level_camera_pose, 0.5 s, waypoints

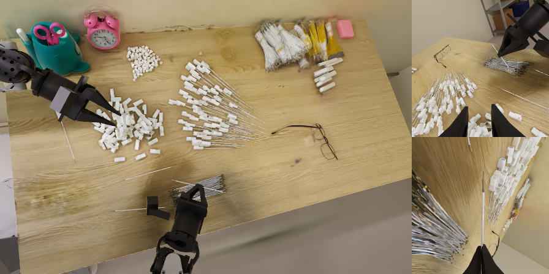R 157 718 71, 36 50 79, -3 -84 54, 1. L -52 626 208, 91 19 -37, -41 38 -83, 22. Camera 776, 23 94 27, 97 -24 0
R539680268536550579497416554001 L487657302591519463459538417022

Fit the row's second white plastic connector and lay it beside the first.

R539680268536550579497416554000 L507660299595528484481506402022
